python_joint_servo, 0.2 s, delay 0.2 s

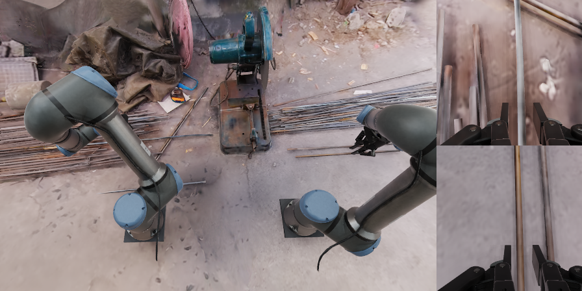R joints -129 -111 -118 -57 108 -132, 311 -645 126, 0 40 -92, 100 0 0, 24. L joints -45 -123 -120 -47 68 135, 456 455 32, 3 -50 -86, -100 -6 0, 27. Camera -196 35 1200, 46 -2 -89, -3 -100 1
right.servo_j([-2.248, -1.935, -2.060, -0.988, 1.892, -2.306])
right.gripper.move(0.024)
left.servo_j([-0.790, -2.153, -2.102, -0.825, 1.184, 2.350])
left.gripper.move(0.027)

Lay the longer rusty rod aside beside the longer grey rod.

left.servo_j([-0.787, -2.165, -2.103, -0.813, 1.185, 2.349])
